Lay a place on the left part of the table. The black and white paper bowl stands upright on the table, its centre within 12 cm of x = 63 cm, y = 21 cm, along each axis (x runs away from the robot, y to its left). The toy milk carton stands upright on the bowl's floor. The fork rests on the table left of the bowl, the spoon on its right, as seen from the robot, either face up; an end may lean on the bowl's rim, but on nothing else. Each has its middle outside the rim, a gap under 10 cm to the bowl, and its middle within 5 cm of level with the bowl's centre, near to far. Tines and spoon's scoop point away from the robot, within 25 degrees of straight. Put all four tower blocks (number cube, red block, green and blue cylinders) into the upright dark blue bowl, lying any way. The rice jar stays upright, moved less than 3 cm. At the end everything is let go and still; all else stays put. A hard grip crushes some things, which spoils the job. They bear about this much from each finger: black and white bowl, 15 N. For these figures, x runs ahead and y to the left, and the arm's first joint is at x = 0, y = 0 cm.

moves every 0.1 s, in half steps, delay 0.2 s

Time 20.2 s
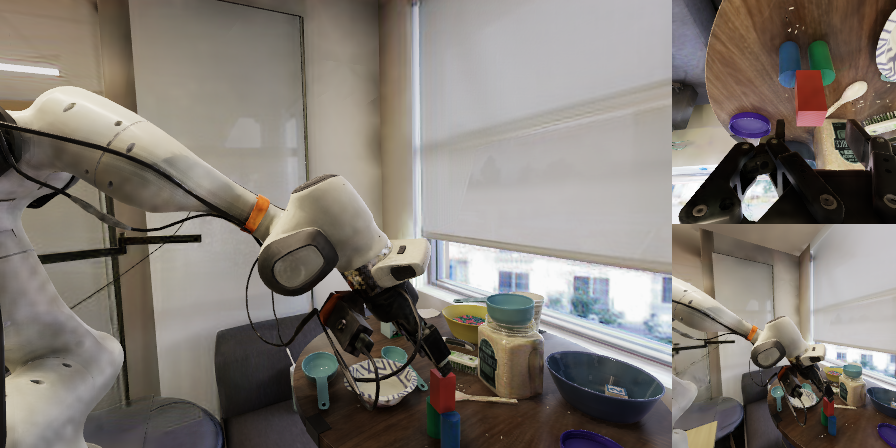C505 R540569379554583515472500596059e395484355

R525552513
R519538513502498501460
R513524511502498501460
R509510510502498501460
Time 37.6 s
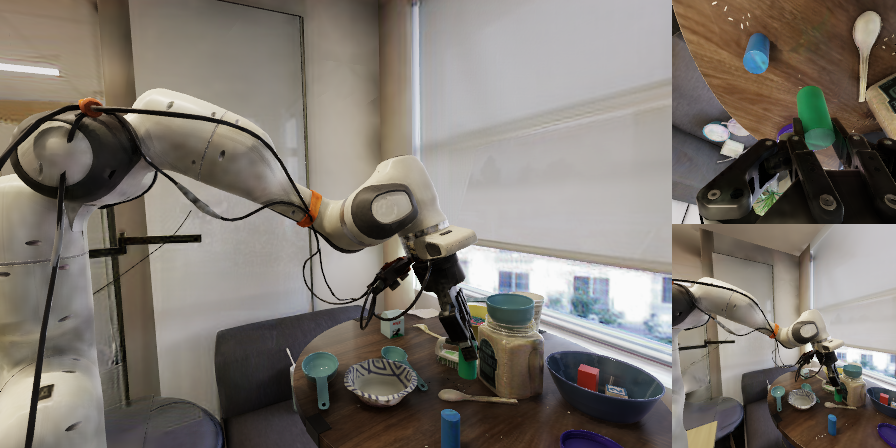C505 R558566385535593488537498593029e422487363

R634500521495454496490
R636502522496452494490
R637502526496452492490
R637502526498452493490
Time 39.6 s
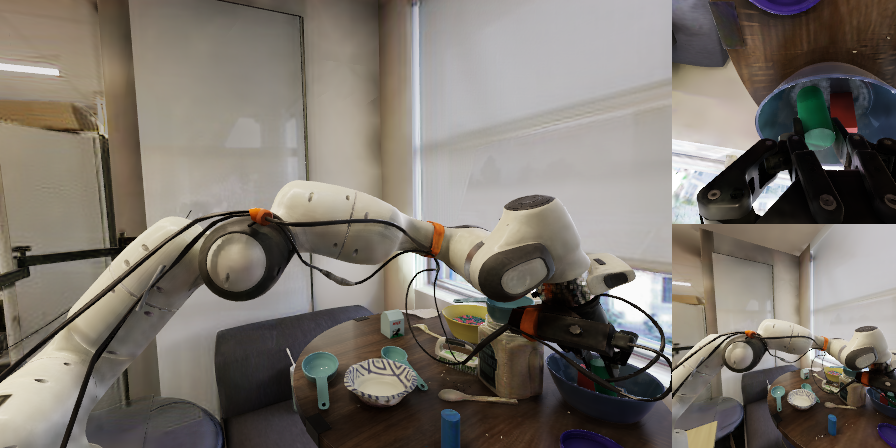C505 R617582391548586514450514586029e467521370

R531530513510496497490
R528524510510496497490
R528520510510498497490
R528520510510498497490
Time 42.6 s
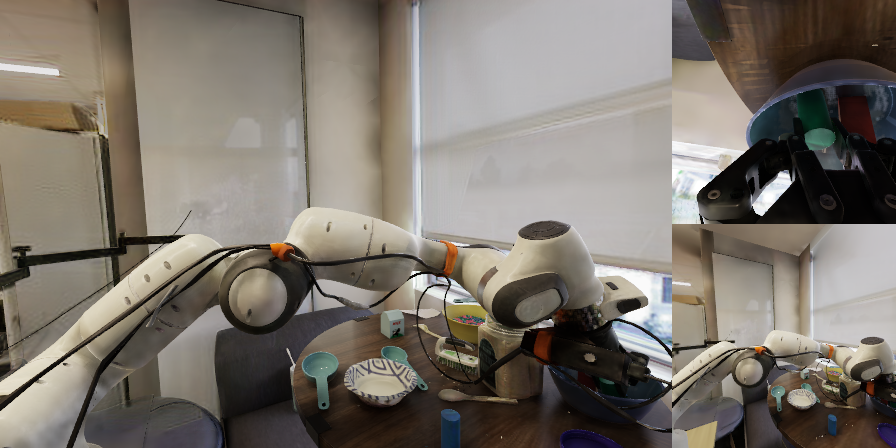C505 R623589394550585519449511585029e473531370

R496500499500500500510
hold
hold
hold
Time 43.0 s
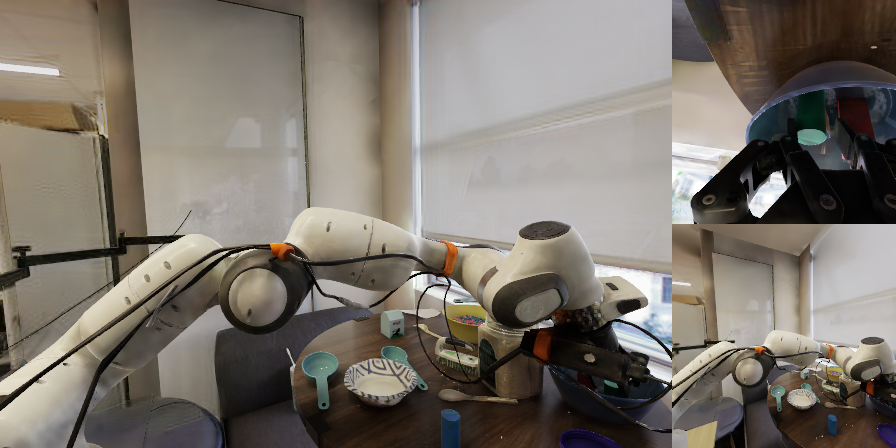C505 R623590394549585519449511585040e473531370

hold
hold
hold
hold
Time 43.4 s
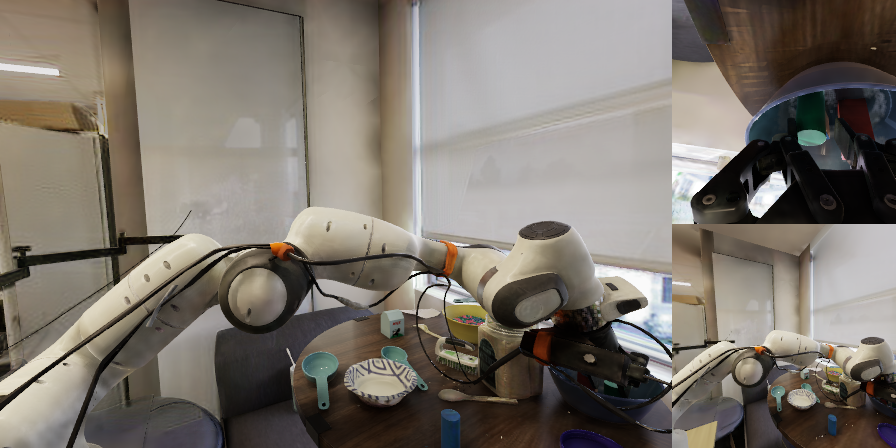C505 R623590393549585519449511585040e472530370

hold
R499482497
R492464497
R483440494
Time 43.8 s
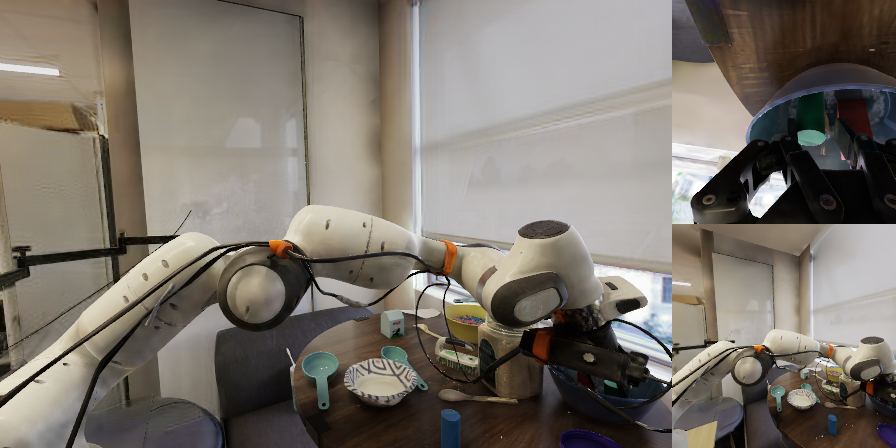C505 R622589393549585518449511585040e472529370

R474422491
R453430488
R435444486
R413472482498500506500
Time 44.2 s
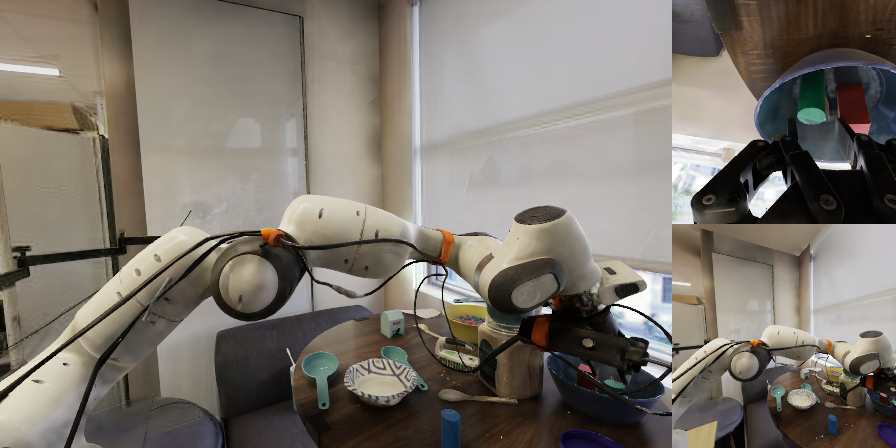C505 R621579392552584519450512586040e469523369

R398492482
R391504479
R385508479499500504519
R382508480499500502519
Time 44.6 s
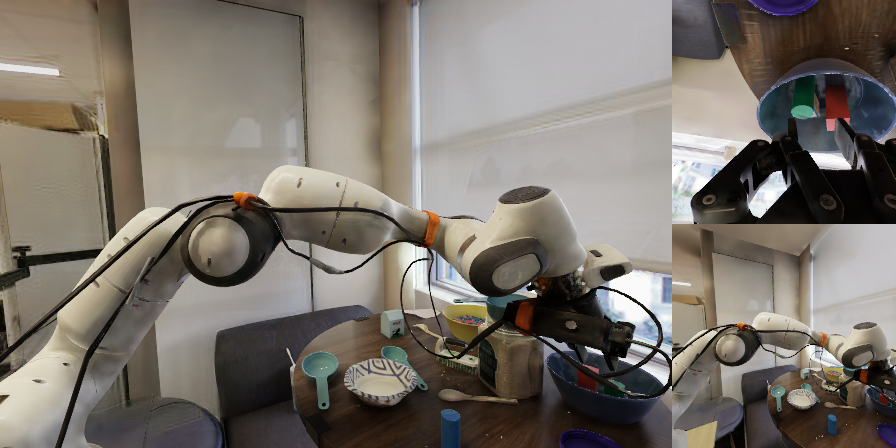C505 R611575389550584518450511586040e460512368

R381504482499500502516
R383502485501506503507
R384500485502510505500
R388498487504514508500
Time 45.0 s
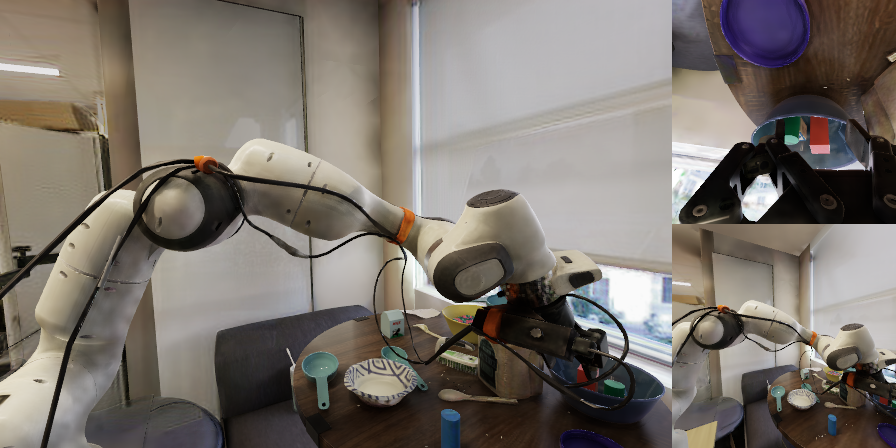C505 R593577385549586517451510586059e447499365

R393496486504520508500
R397494485504522508500
R402492485502524507500
R402492483500526506500
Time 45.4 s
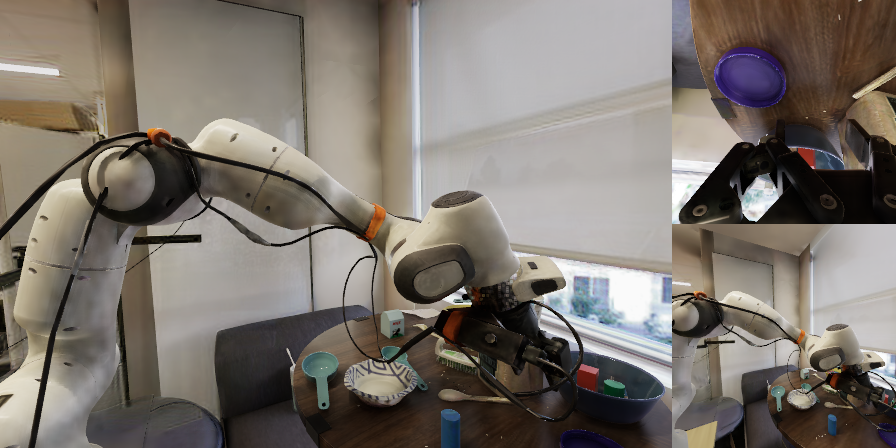C505 R577579382545588516458505591059e435492363

R404490484500526506500
R406490484500526506500
R409488483501526504500
R411486482501526504500
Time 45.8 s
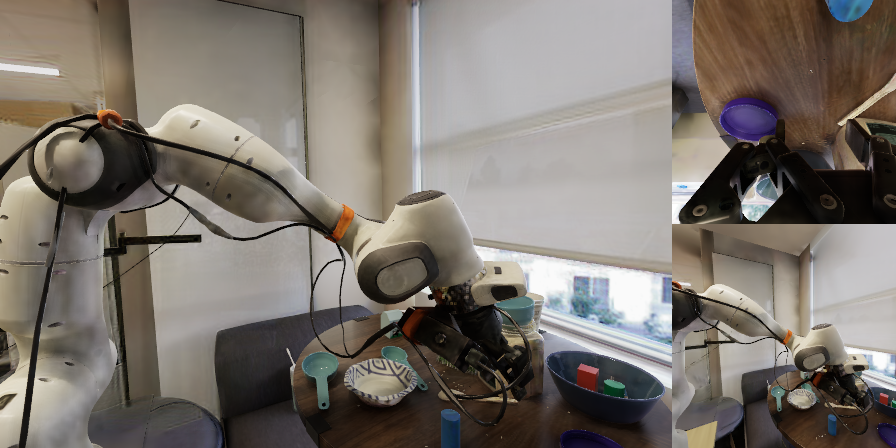C505 R564580379543590513468502595059e425488361

R419486482499524504500
R441482486499518502500
R453484488497516501500
R465486490497514501500
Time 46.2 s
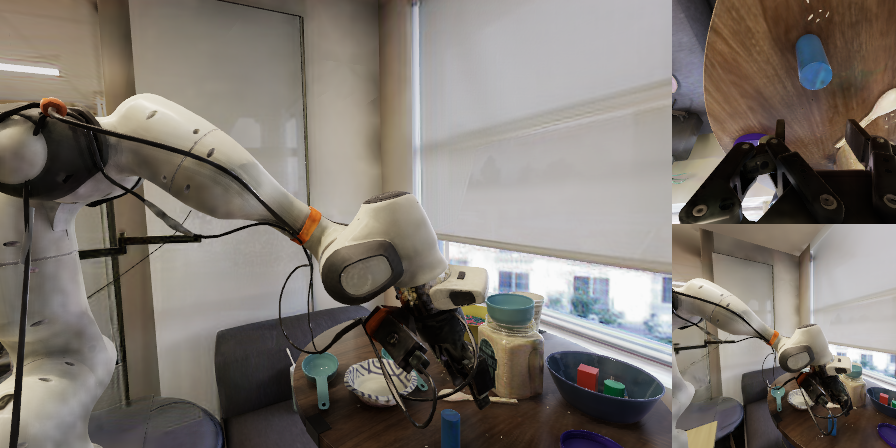C505 R550581376540591509478500598059e414485357

R474488489496514501500
R481488489496512501500
R491484490496510501500
R501486492496508499500
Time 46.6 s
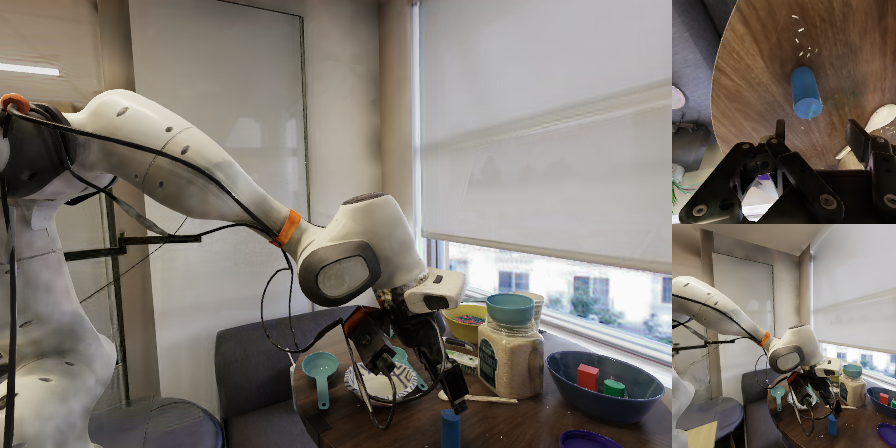C505 R543582375539592508483498599059e408484355

R509490493494506498500
R513494494494506498500
R515496493494506498500
R517496493494506498500
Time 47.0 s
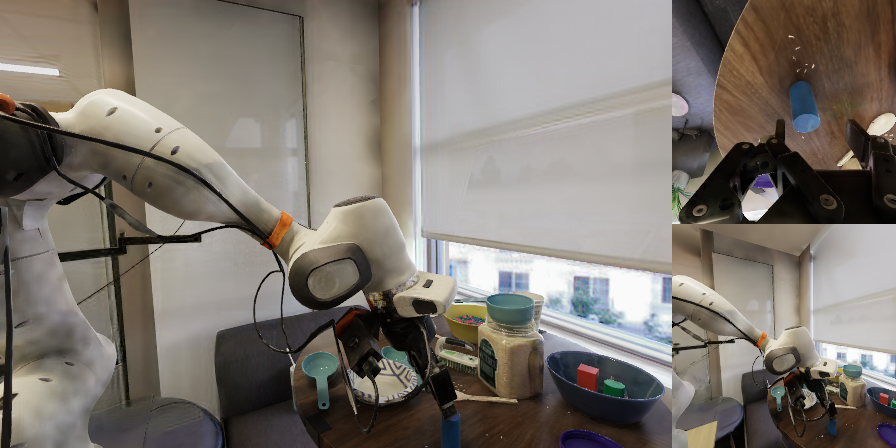C505 R539584375538592508486498599059e406484355

R523490493495506496500
R526484492494504494500
R530480493494504494500
R530480493494504494500
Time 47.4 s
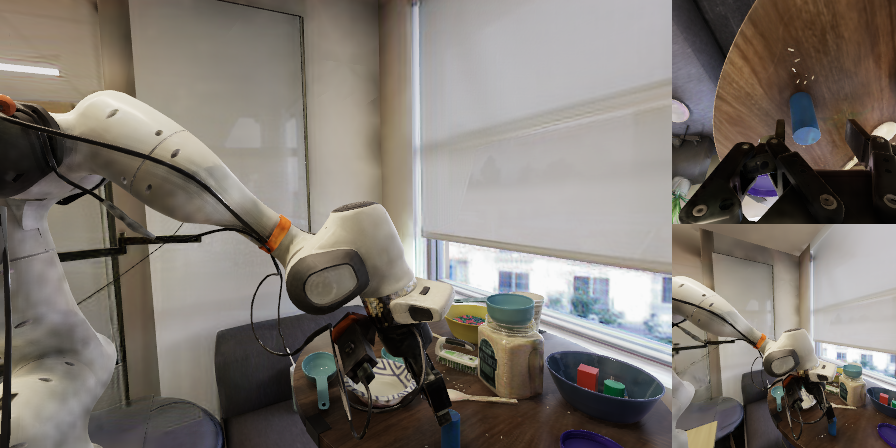C505 R538586375537593508486497599059e406484355

R530478493494504494500
R529478495494504494500
R527480497495502496500
R522484499
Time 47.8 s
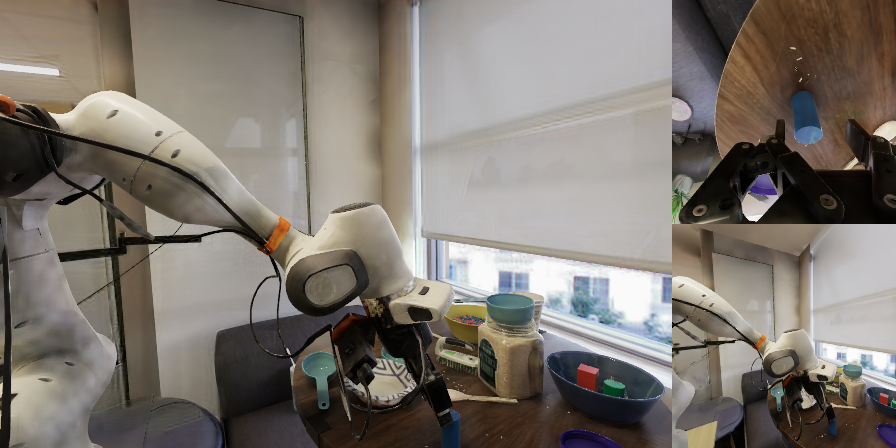C505 R539585374539592506487499599059e406484355

R517492500
R511500500
R506506500
R502508501
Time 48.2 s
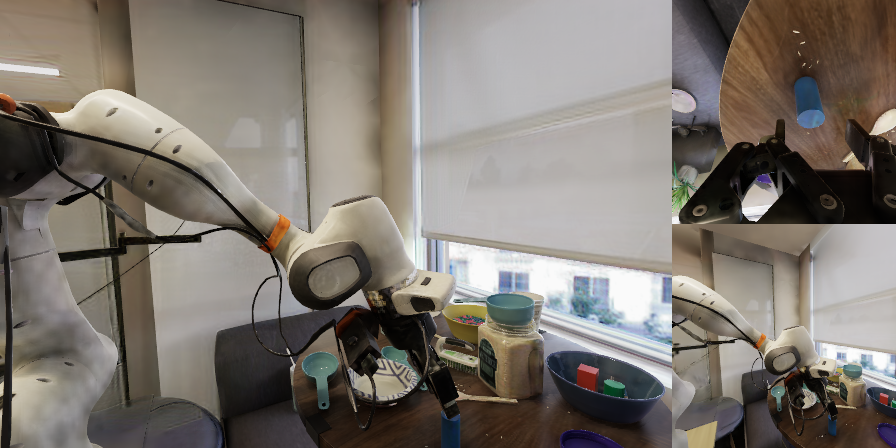C505 R541582374541591505488500599059e406484355

R500508500
R498504499
hold
hold
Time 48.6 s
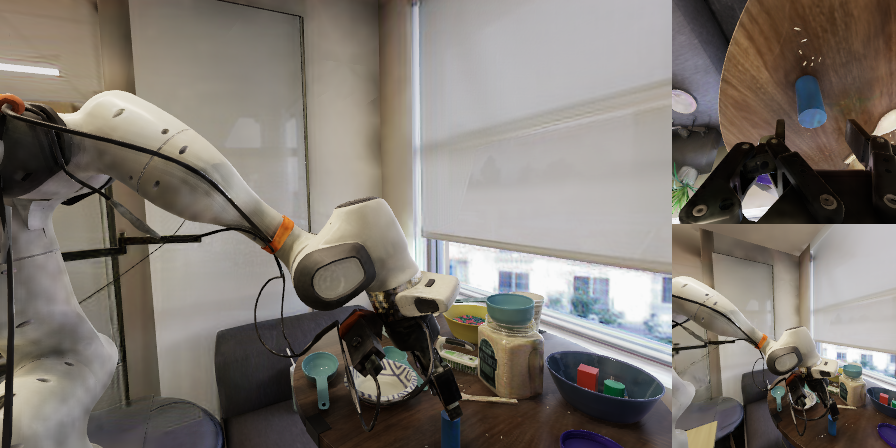C505 R542583374540592504488501599059e407484356

R497498501
R497498501
hold
hold
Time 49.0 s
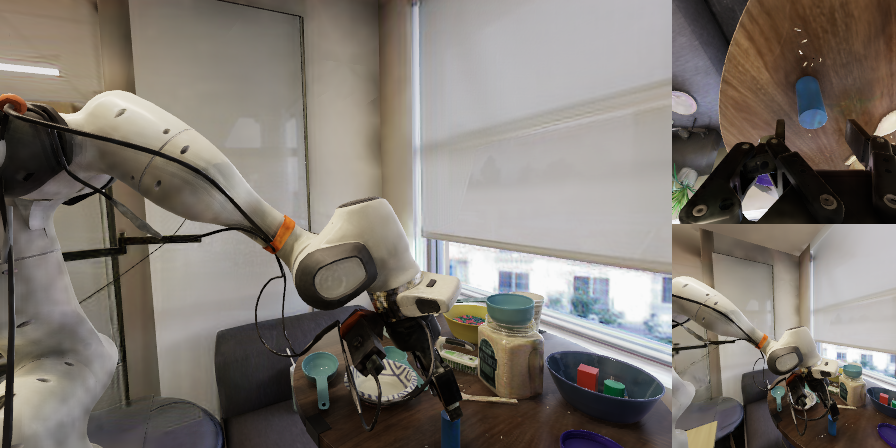C505 R542583374539592504488501599059e408484356

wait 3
R502510501503500491500
R508522503504500482500
R512536502503500480500
R513550500502500482500
R511554498502502488500
R513552498501502490500
R511536498501502492460
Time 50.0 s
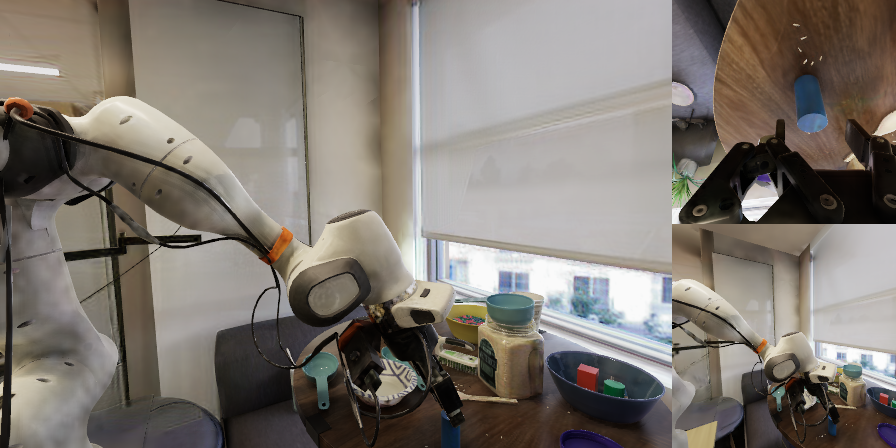C505 R544589375546589506488500599059e410484356

R510522497500500494460
R508512496500500494460
R506504496500500494460
R506504496502500494464
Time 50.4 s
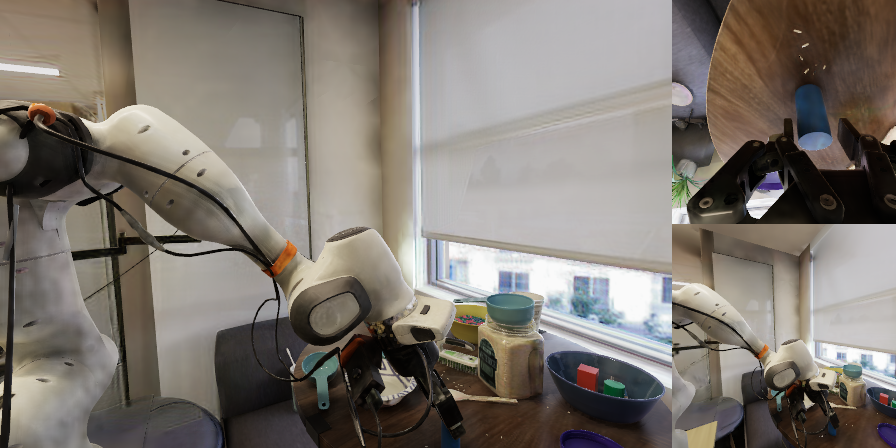C505 R544592375547588506488500599036e412485357

R504504495501500496471
R501506496501500496471
R501506496501500498471
R501504498
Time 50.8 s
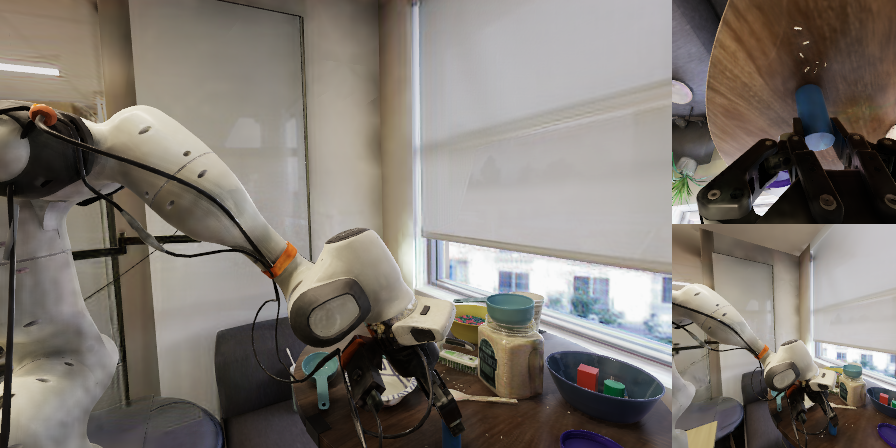C505 R545592375548587506488500599029e412485357

R499504497
R499504497
R498504499
R496486499
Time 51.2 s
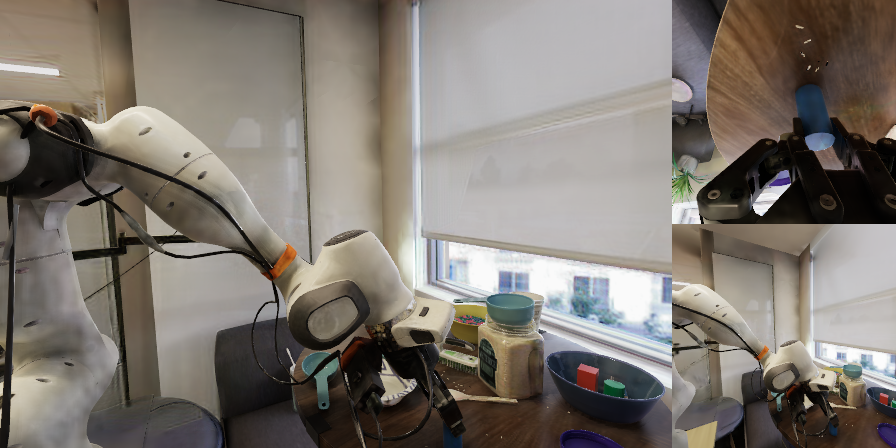C505 R545592374549587506488500599029e412485357

R492468499499498502490
R508448501497490501490
R525430500497484503490
R551420505497476503490
R571420510498470506490
R581426516498466506490
R591442523496464505490
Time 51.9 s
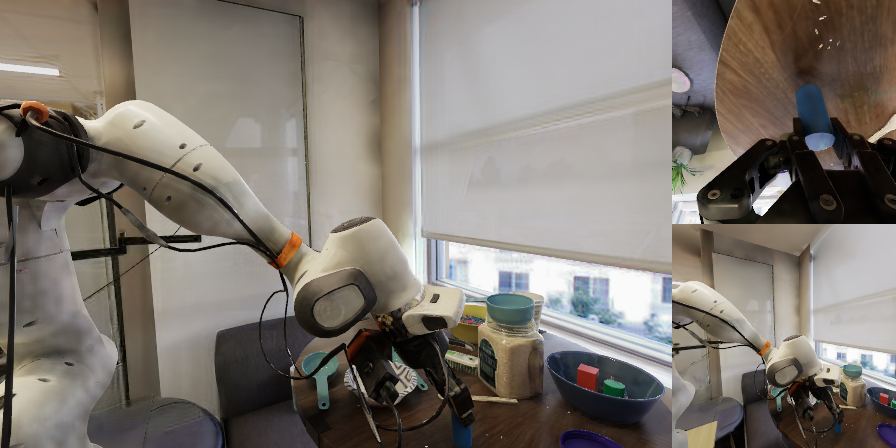C505 R551582373548587509477502597029e414485357

R600454530496464505490
R604468541496464505490
R608474550497462503490
R608478555497462503490
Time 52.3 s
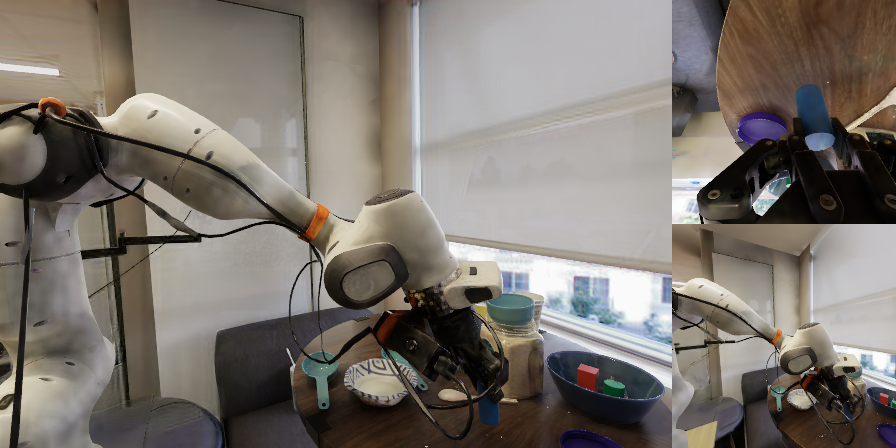C505 R561577374546588514463504593029e420486359

R609478557499462502490
R609478559499462502490
R609476557499462502490
R609474557500462500490
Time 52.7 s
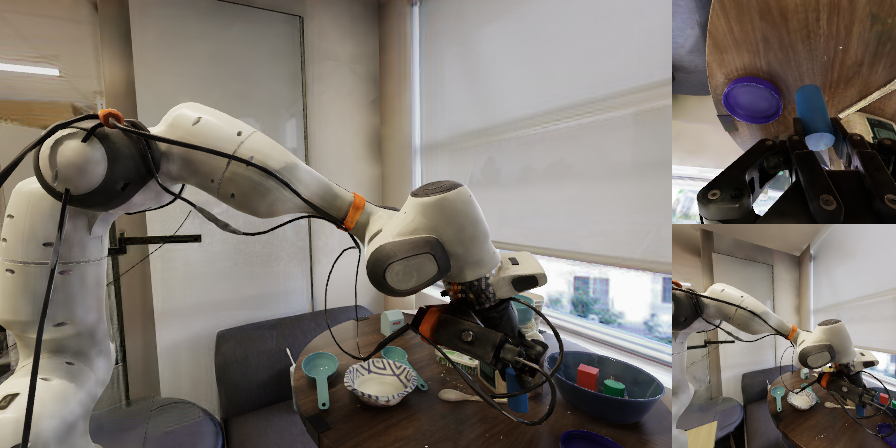C505 R576575380542588520446507584029e434492363

R611474558503462499490
R609474559503462499490
R609474559503462499490
R611474560503460497490
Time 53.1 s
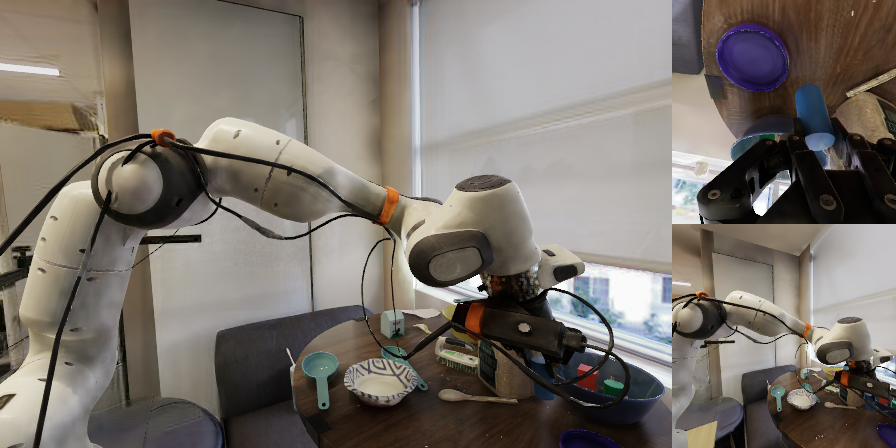C505 R590574385539588525433509573029e447499365

R610472562505460498490
R604480560506464496490
R597490557506468496490
R578514555505476498490
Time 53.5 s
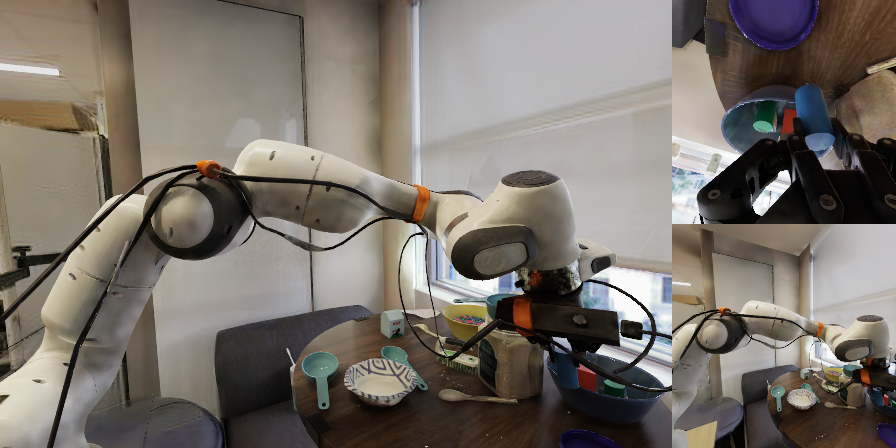C505 R603573391536588531421511561029e459511366

R559530550507482498490
R541528542507488498490
R528524535506492500490
R519512530506494500490
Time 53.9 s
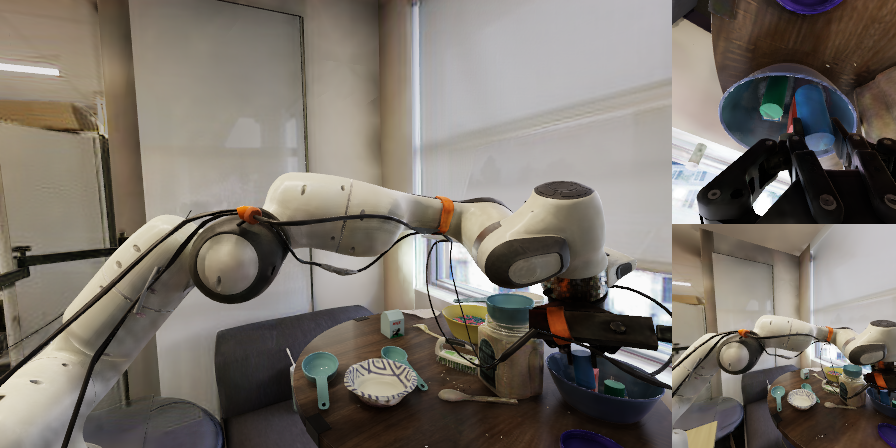C505 R611581395534588533417512555029e468522367

R516504527507496498490
R512502525507496498490
R510498525507496498490
R511492523507496498490
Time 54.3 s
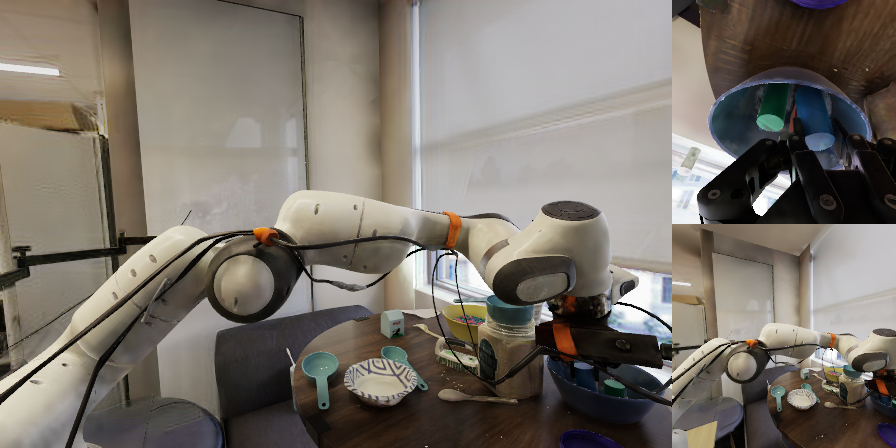C505 R612585397533588533417511554029e471526367

R511492523507498498490
R511492523508498496490
R511494523508498496490
R511494523508498496490
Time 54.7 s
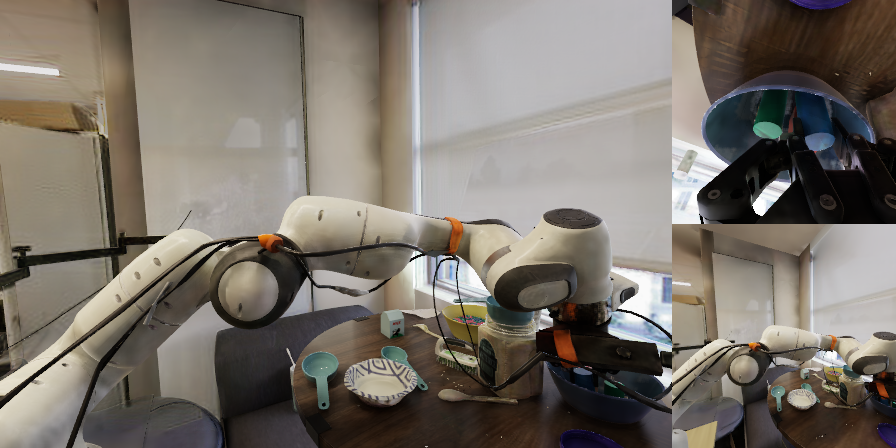C505 R613588397533588533417511554029e472528367

R509488522507498498490
R508482520507498498490
R508478520507498498490
R506476519507498498490
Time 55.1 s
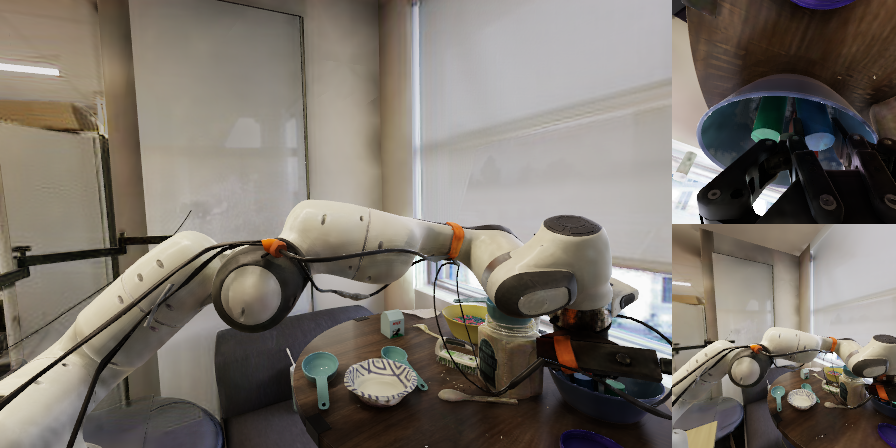C505 R614590398533588533417511554029e472529367

R504476518507498498490
R503480516507498498490
R500488511
R499496504
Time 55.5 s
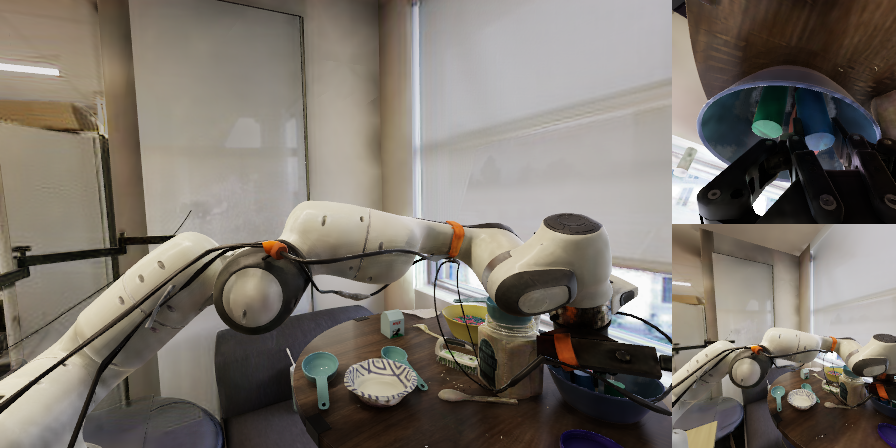C505 R615587400534587536417511554029e472529367

hold
R496502499
R496502501
hold
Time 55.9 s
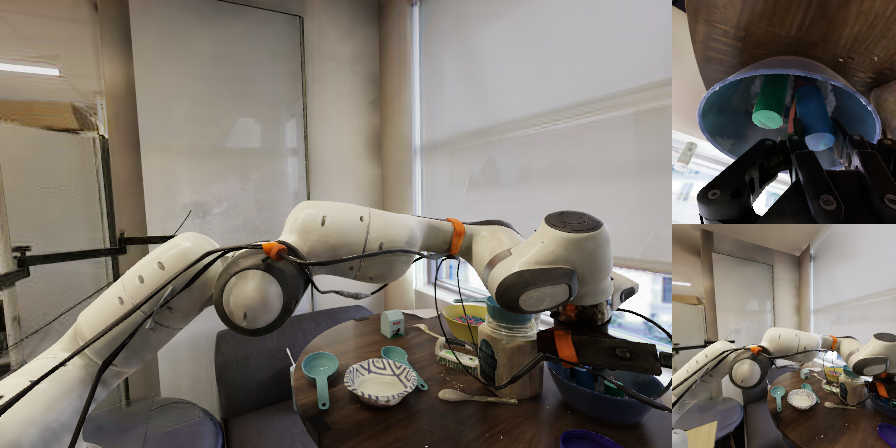C505 R615587400534586537416510554029e472529367

hold
hold
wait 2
R498500499500500500514
R498500499500500500510
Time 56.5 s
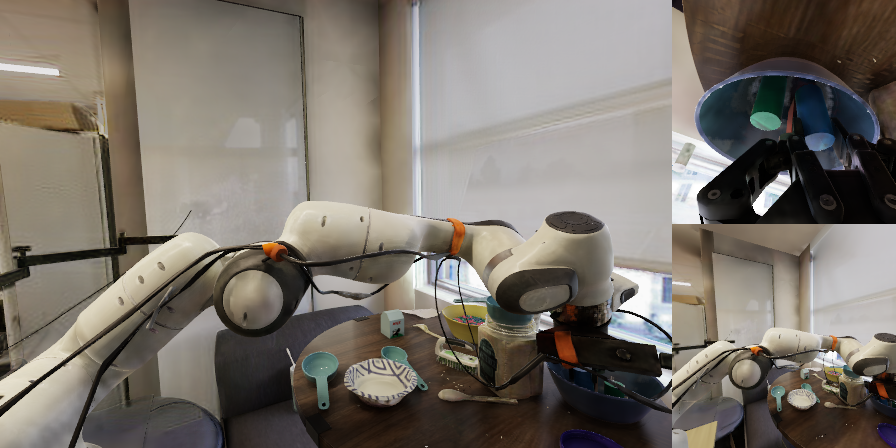C505 R614587400534587537416510554029e472529367

R498500499500500500510
hold
hold
hold
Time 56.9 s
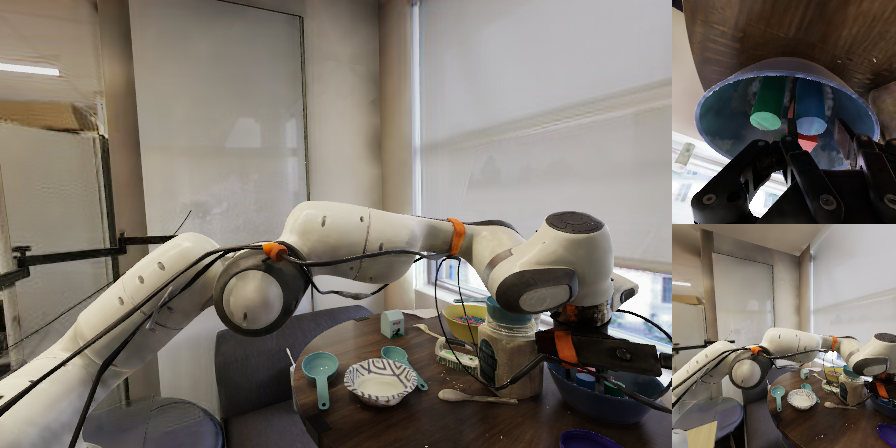C505 R614587400534587537416510554039e472529367

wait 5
R496482494
R491464490
R484438484
R476420477499502502500
R460428469499510508500
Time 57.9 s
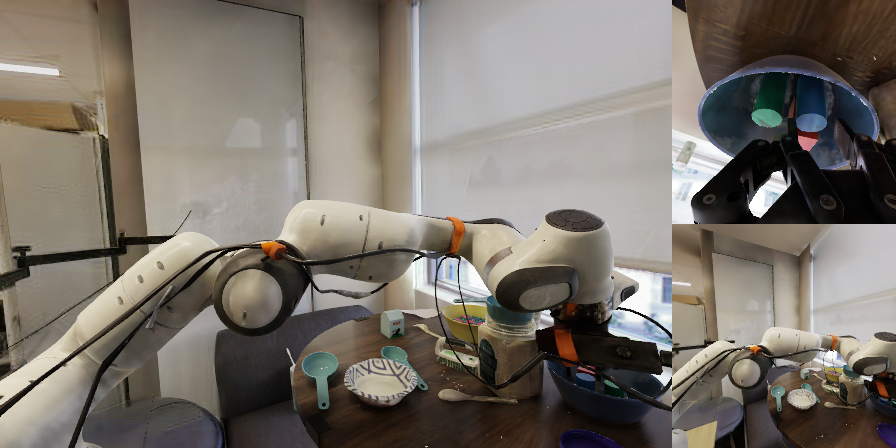C505 R614583399535586537416511554039e471527367

R447446465497518514500
R426482462497532522500
R409510462496544528500
R396528464494550530505
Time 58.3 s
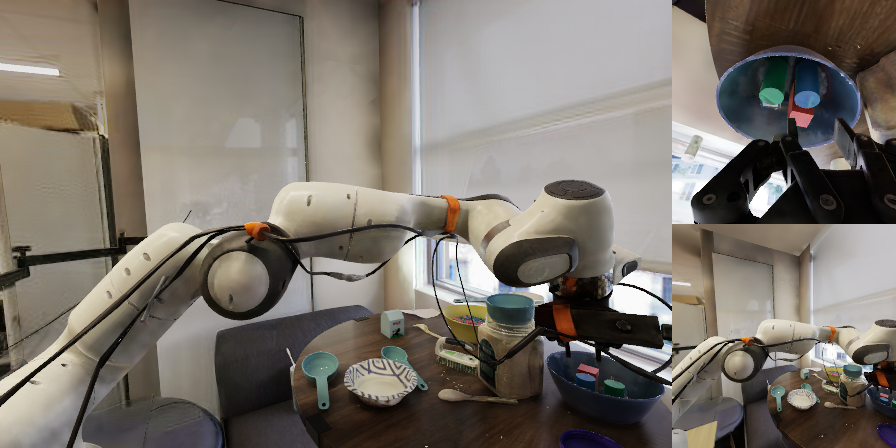C505 R609574396533587536420505560039e467520366

R387534465491554531505
R385534464491556526500
R385532464490558524500
R385530464488558521500
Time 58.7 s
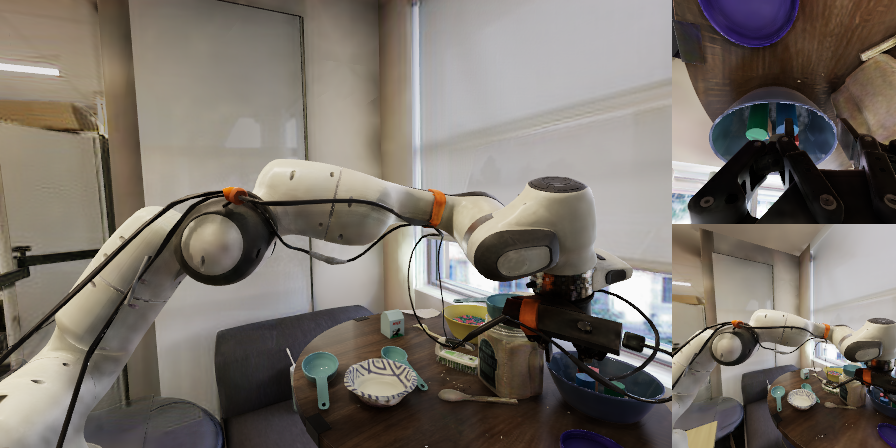C505 R596579392526592529437494577044e459510367

R385530464489558519500
R392528471488558517500
R397526479488560515500
R415522506487560514500
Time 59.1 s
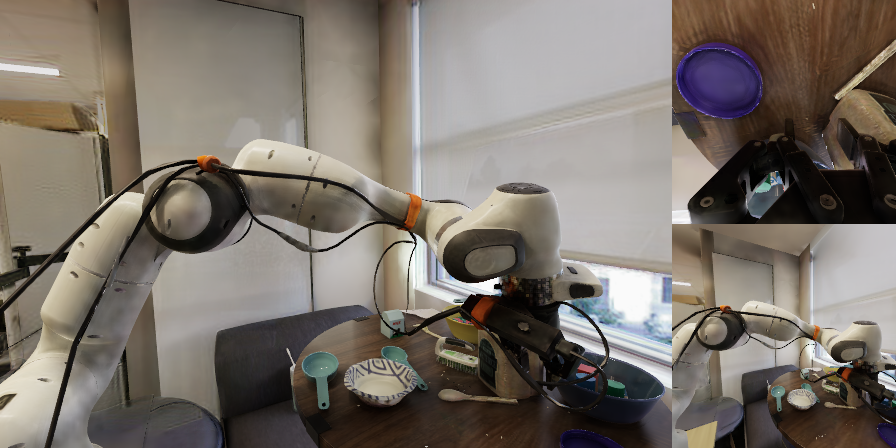C505 R583583389522595520457491590044e451503369

R430520531487558512500
R451518557486558510500
R464516566487556508500
R477512547488544504500
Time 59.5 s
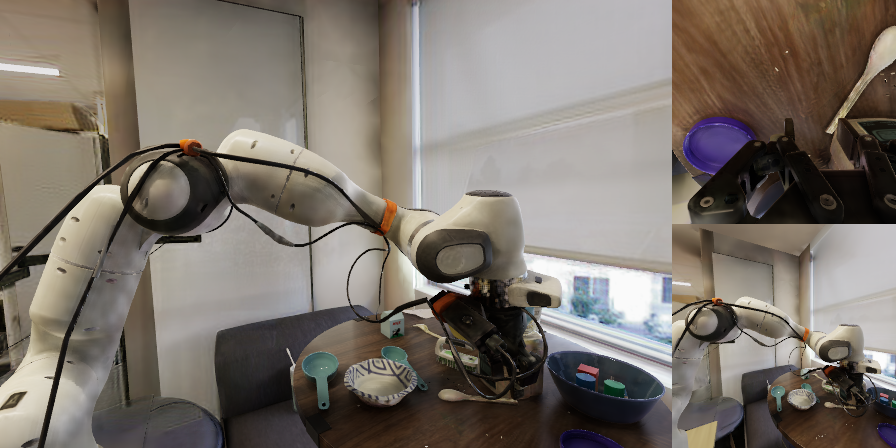C505 R572587393517598511485491598044e445499371

R485510537486538504500
R491512525486534504500
R495514521486530504500
R499514521486528504500
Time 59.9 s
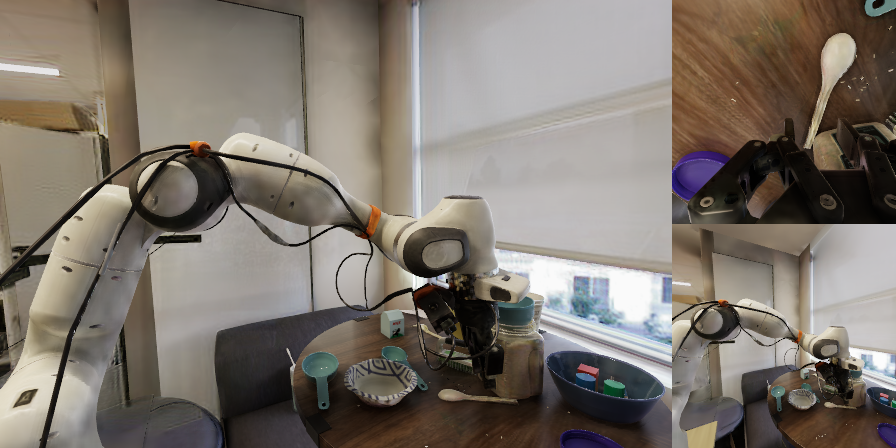C505 R568589402515599506504493600044e443498375

R505510510487520502500
R511510504487516500500
R517510500490512499500
R517512500490510499500
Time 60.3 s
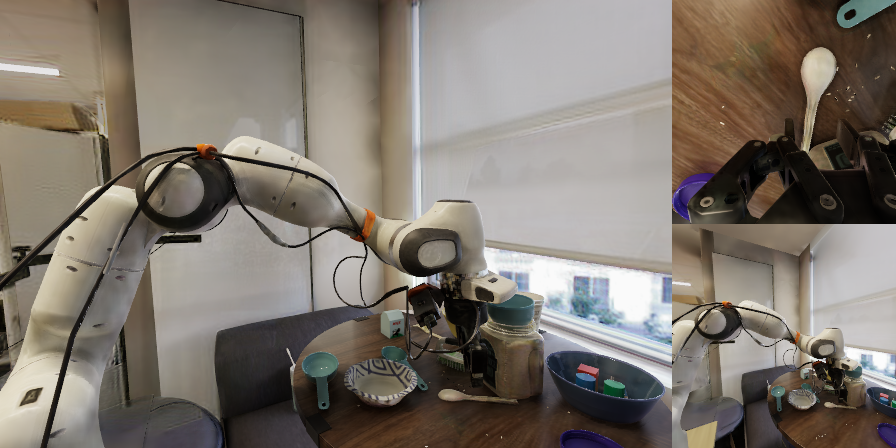C505 R565591406513599503514495599044e443499377

R518514502488510498500
R518514504488510498500
R519514507488510498500
R520510503489508496500
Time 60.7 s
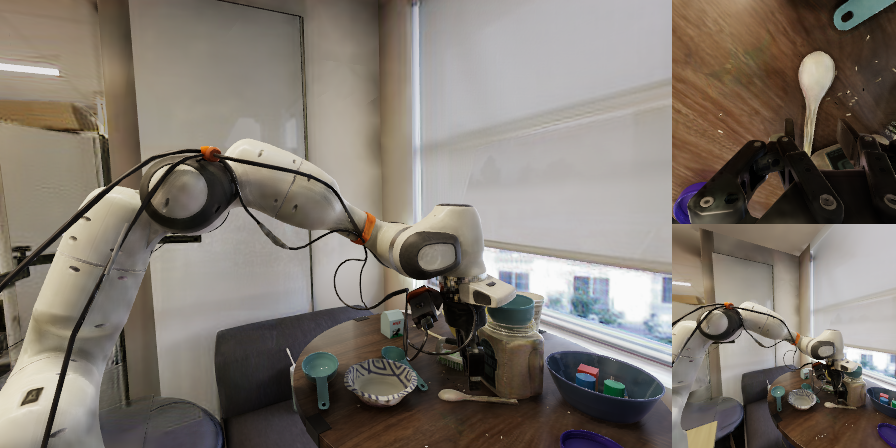C505 R565594407512599502517496599044e444499378

R522504499491506497500
R523500495491506495500
R523496495491506495500
R523496495491504495500
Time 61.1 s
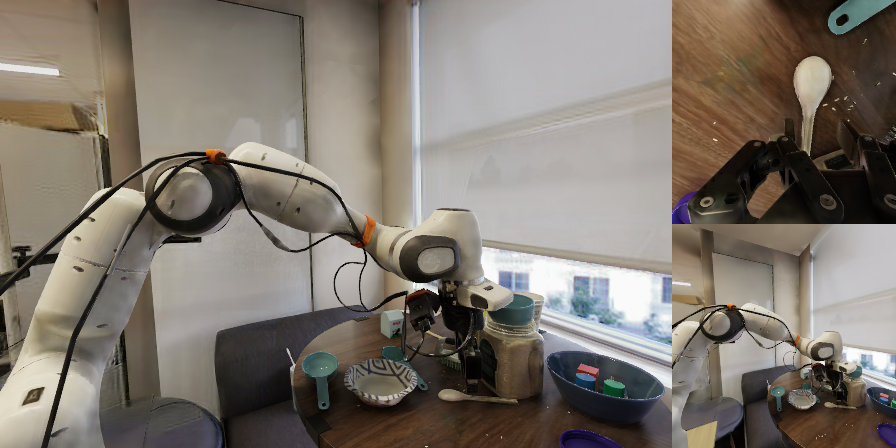C505 R564595408511599501518497598044e444500378

R522496497491504495500
R520498498491504495500
R513500500494502498500
R508502501
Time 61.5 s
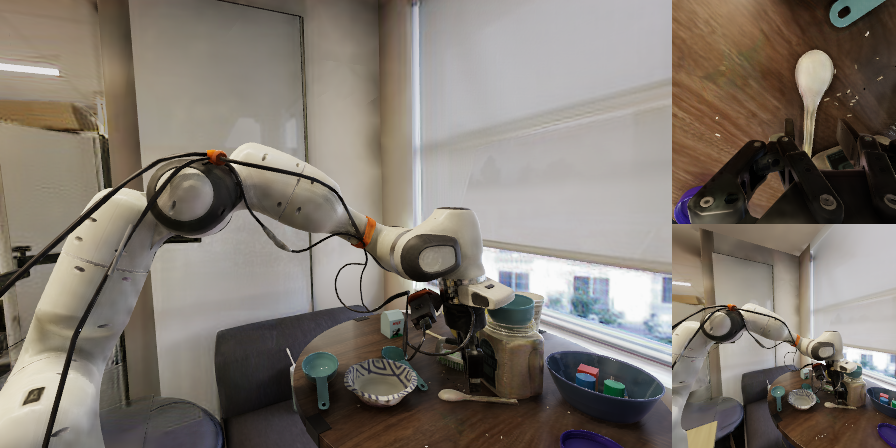C505 R566595407513599498520499598044e445501379

R503502499
R499500496
R497498497
R494496498
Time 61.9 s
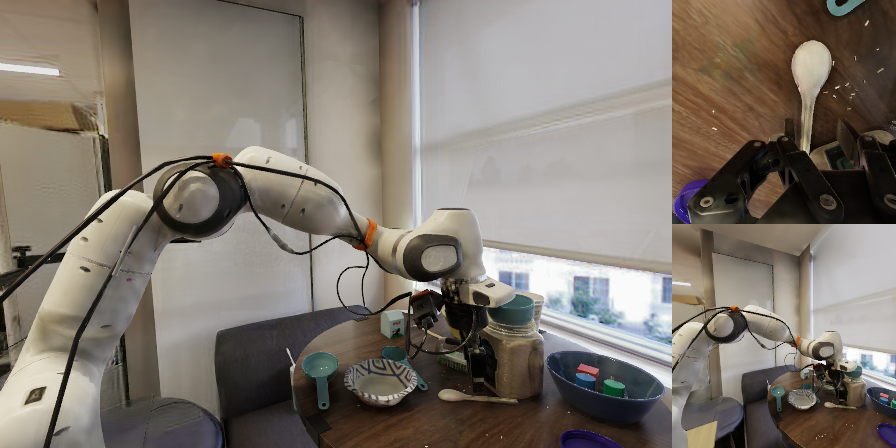C505 R568595407514599497520500598044e446502380

R494498498
R494498500
R494498500
R496498501
R496498499
